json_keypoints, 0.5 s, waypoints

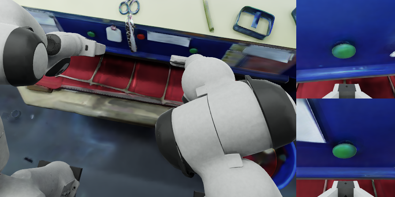R 594 -147 229, 59 0 -81, 0 -100 0, 0. L 593 339 226, 54 -4 -84, -7 -100 0, 0. Camera 157 -25 1015, 28 5 -96, 18 -98 0
{"right": {"points": [523.7, -147.4, 325.9, 594.0, -137.3, 228.7, 594.1, -157.3, 228.7]}, "left": {"points": [527.8, 343.8, 326.3, 592.3, 329.1, 225.7, 593.7, 349.0, 225.7]}}

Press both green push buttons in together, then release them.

{"right": {"points": [549.0, -144.0, 326.0, 619.1, -134.2, 228.6, 619.1, -154.2, 228.7]}, "left": {"points": [555.5, 344.4, 326.4, 620.0, 329.6, 225.8, 621.4, 349.6, 225.8]}}
